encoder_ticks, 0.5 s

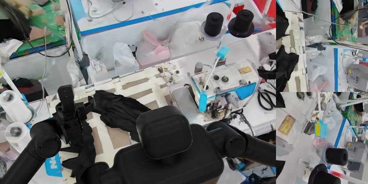R joints 36 -52 -91 -121 -20 65 96, 265 -549 299, 72 39 -57, 48 -88 0, 94. L joints 20 86 56 -149 154 37 69, 374 223 287, 78 -16 -60, -16 -99 5, 94. Camera -251 197 1327, 48 -18 -86, -35 -94 0
2461,1458,1010,669,1820,2790,3136,94,2278,3031,2689,358,3795,2466,2832,94

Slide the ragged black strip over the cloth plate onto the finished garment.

2461,1458,1010,669,1820,2790,3136,94,2283,3177,2561,418,3780,2378,2644,94
